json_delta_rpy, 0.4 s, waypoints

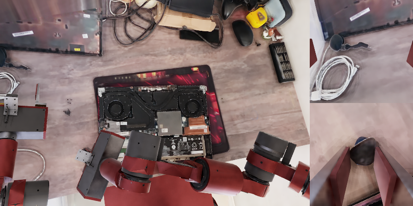R 248 258 19, 22 39 -90, 87 -50 0, 24. L 461 413 78, 92 -2 -39, -15 -94 -30, 92. Camera 252 168 686, 18 -20 -96, -17 -97 17

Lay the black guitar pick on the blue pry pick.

{"right": {"position": {"x": 0.5, "y": -1.0, "z": -2.6}, "rotation": {"roll": -0.2, "pitch": -0.2, "yaw": 0.3}, "grip": 0.42}, "left": {"position": {"x": 0.0, "y": -0.1, "z": 0.1}, "grip": 0.99}}
